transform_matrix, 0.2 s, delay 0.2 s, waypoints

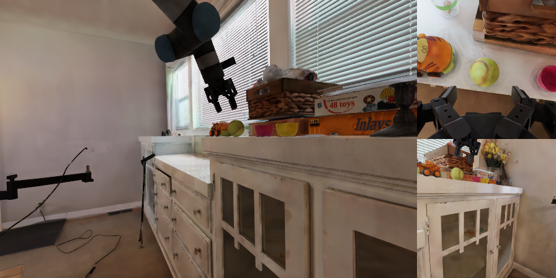R 766 72 104, 42 -5 -91, -13 -99 0, 80. Camera 233 -449 14, 65 76 -3, 76 -65 -3
matrix: 0.899 -0.125 0.420 0.766 -0.114 -0.992 -0.052 0.072 0.424 -0.002 -0.906 0.104; gripper: 0.080

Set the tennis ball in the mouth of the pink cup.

matrix: 0.899 -0.125 0.419 0.788 -0.113 -0.992 -0.053 0.066 0.423 0.001 -0.906 0.074
